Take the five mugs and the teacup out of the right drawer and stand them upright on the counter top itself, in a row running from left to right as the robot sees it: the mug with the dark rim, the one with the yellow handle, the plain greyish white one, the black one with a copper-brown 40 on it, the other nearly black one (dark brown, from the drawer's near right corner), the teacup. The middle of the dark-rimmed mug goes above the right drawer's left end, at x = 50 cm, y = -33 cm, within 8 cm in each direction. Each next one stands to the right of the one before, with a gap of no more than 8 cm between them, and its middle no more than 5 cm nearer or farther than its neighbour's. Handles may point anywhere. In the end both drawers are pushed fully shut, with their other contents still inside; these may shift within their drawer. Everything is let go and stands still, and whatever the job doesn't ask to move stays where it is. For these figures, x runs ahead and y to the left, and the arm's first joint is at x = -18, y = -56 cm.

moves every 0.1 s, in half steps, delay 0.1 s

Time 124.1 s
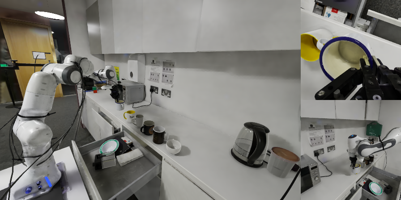C518 R421600536517598491414519547010e375520428

R541582575
R538598563
R534610552
R528590540
R525572533
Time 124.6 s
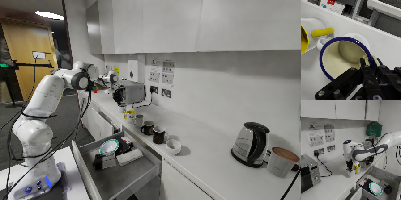C518 R424611544516598489413519545010e380529437

R520554527503502495490
R518544524505502493490
R517542522505502493490
R517544520505502493490
R516546516503502493490
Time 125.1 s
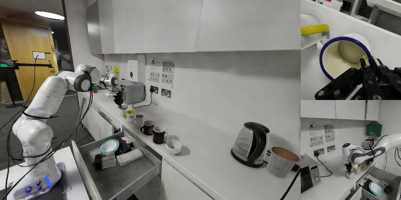C518 R426619546516598489413519545010e381533440

R514548514503502493490
R514546514503502493490
R514542512503502493524
R514536510503504493524
R514532510503504493524
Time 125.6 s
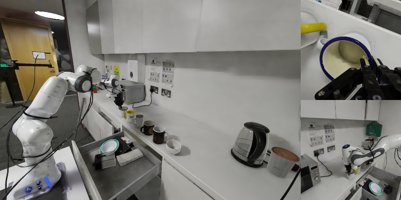C518 R426622547516598489412519544015e382534441

R512530510503504493514
R512530510503504493500
R512530510503504493500
R509530509
R505524505
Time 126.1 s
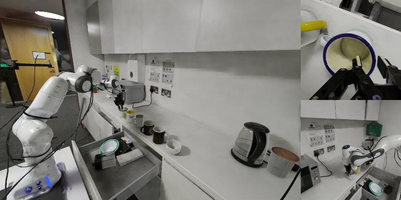C518 R427623548517598490413520545034e382534441

R502514502
hold
R500496498
R500494498
R500470498
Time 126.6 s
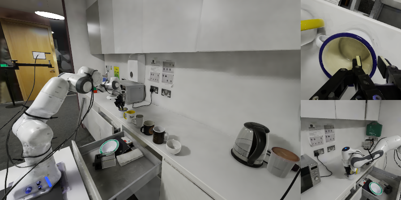C518 R428626548518598490414521546034e382535442

R500446498
R500406498
R497376494
R495398493
R491436493497496505500
R489474496497494507500
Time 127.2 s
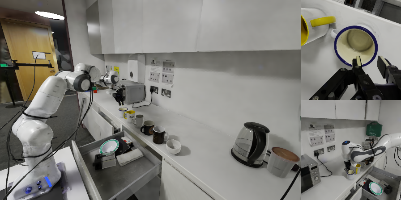C518 R429611549521597491415523548034e381532440

R491498495495494509500
R491504495495494509500
R491504497495496509500
R494502501497496507500
R496500503
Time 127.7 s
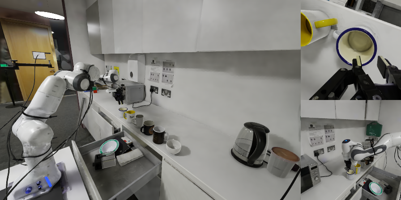C518 R428609548520597490414522547034e380532439

R499500504
R499500504
hold
hold
hold
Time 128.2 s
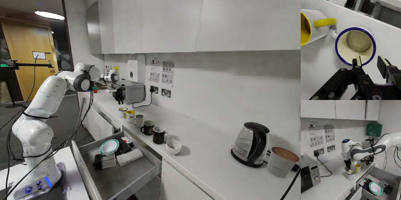C518 R428609548518598490414521546034e380532440

hold
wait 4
R482494476498504498500
R461488455497506496500
R449486443495508495500
R438484422495510493500
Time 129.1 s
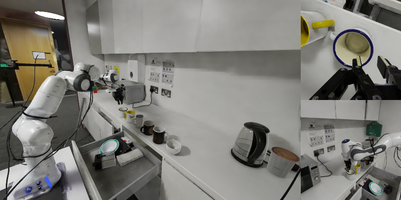C518 R425609547518598489414521546034e380531439

R432486409495512491500
R430488399494512489500
R449492419497510490500
R451496416497510490492
R449502415497510490492
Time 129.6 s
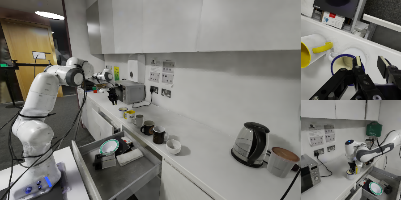C518 R415607537519597484416525548034e375523432

R442506408496512488494
R455504428501510490500
R454504424501510490495
R453506418501510490495
R446510409500510488500
